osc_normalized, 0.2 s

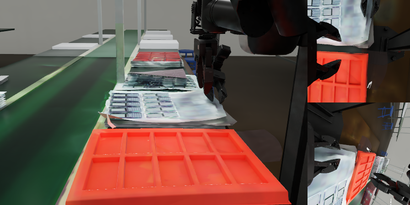R 149 -66 58, 6 89 -45, 95 8 30, 30. L 236 134 153, -2 -5 -100, -9 99 -5, 63. Camera 393 1088 397, 0 -96 -29, -100 -1 1

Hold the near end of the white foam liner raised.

[0.000, -0.001, -0.055, 0.000, 0.000, 0.000, 0.35, -0.051, 0.018, -0.005, -0.025, 0.010, -0.001, -0.35]
